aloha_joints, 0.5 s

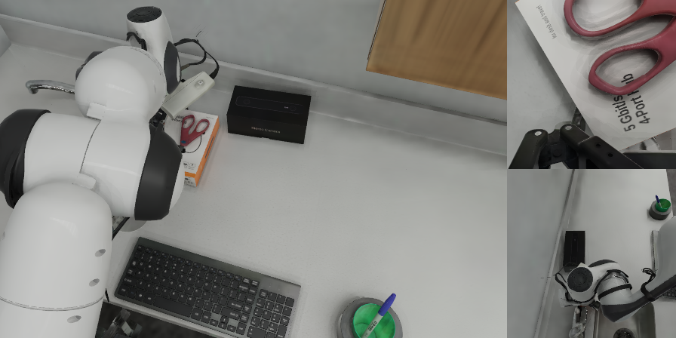R joints -1 55 17 -78 -20 130 -42, 713 150 12, -1 -2 -100, -90 43 0, 82. Camera 81 -245 911, 52 14 -84, 27 -96 0
[-0.013, 0.954, 0.297, -1.359, -0.344, 2.265, -0.729, 0.99]

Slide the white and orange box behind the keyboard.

[-0.123, 0.767, 0.315, -1.703, -0.347, 2.426, -0.773, 0.98]
